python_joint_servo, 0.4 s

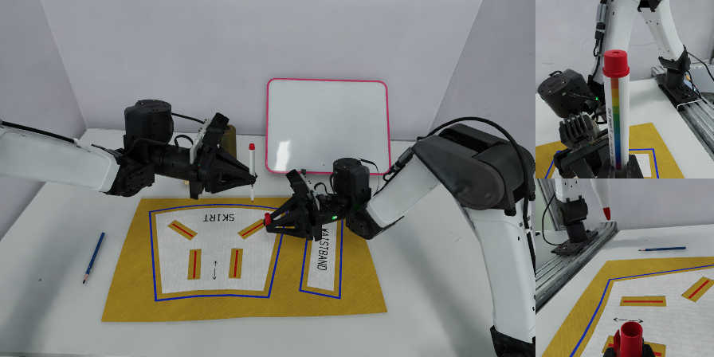R joints 32 126 56 56 -72 -6, 288 -36 100, -24 97 -8, 96 23 -14, 14. L joints -36 106 63 32 66 13, 278 14 236, -21 -97 -8, -98 22 -5, 9. Camera -178 16 620, 76 -6 -65, -5 -100 4
right.servo_j([0.551, 2.207, 0.976, 0.978, -1.257, -0.104])
right.gripper.move(0.014)
left.servo_j([-0.622, 1.845, 1.095, 0.558, 1.152, 0.225])
left.gripper.move(0.009)

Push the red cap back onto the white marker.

right.servo_j([0.620, 2.221, 1.072, 1.107, -1.259, 0.005])
right.gripper.move(0.000)
left.gripper.move(0.000)
